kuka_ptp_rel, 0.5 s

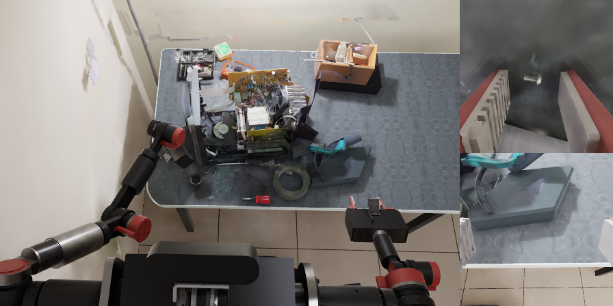R joints 66 -70 -70 -135 27 64 1, 308 -415 201, 76 -2 -65, -1 -100 2, 70. L joints -122 -116 99 -48 9 75 -147, 521 139 14, 13 -18 -97, 83 56 0, 26. Camera -39 -47 1383, 38 2 -92, 2 -100 -1

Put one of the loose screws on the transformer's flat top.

L: PTP_REL {A1 -0.28, A2 -0.45, A3 -1.11, A4 0.20, A5 0.93, A6 -0.23, A7 0.67}
L: GRIP(26.2)
